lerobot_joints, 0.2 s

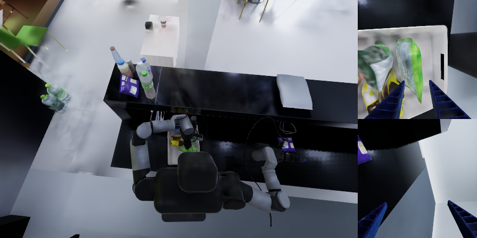R joints 24 -65 -20 -110 5 93 -66, 157 -764 256, -1 -96 -27, -28 -26 93, 102. L joints -102 35 -86 -91 117 73 109, 260 -32 165, -34 -15 -93, -94 6 33, 44. Camera 54 54 1281, 36 -2 -93, -1 -100 1
{"right_j1.pos": 24.3, "right_j2.pos": -65.2, "right_j3.pos": -19.7, "right_j4.pos": -110.4, "right_j5.pos": 4.7, "right_j6.pos": 93.4, "right_j7.pos": -65.6, "right_grip.pos": 99, "left_j1.pos": -101.8, "left_j2.pos": 34.8, "left_j3.pos": -85.8, "left_j4.pos": -90.5, "left_j5.pos": 117.0, "left_j6.pos": 73.1, "left_j7.pos": 108.6, "left_grip.pos": 43}

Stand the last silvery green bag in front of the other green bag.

{"right_j1.pos": 24.3, "right_j2.pos": -65.2, "right_j3.pos": -19.7, "right_j4.pos": -110.4, "right_j5.pos": 4.7, "right_j6.pos": 93.4, "right_j7.pos": -65.6, "right_grip.pos": 100, "left_j1.pos": -107.1, "left_j2.pos": 36.1, "left_j3.pos": -81.6, "left_j4.pos": -92.1, "left_j5.pos": 118.9, "left_j6.pos": 76.9, "left_j7.pos": 111.4, "left_grip.pos": 44}
